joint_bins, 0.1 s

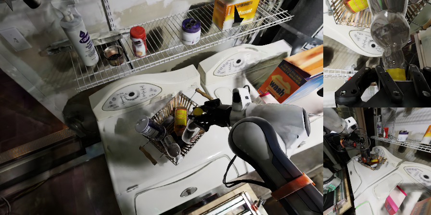R joints -2 -47 -18 -154 36 137 -72, 431 -56 317, 63 43 -65, -56 83 0, 33. Camera 196 184 909, 45 -20 -87, -40 -91 0

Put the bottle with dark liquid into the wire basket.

131 130 126 125 131 133 123 0
